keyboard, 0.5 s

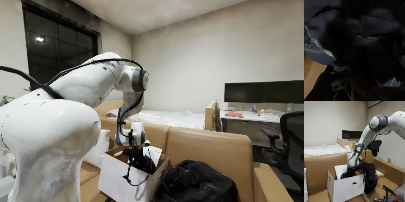R -103 549 816, 0 100 -1, -91 0 42, 56. Camera 721, 0 8 100, 100 1 0

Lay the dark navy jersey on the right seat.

> d1 r29 s1 x40
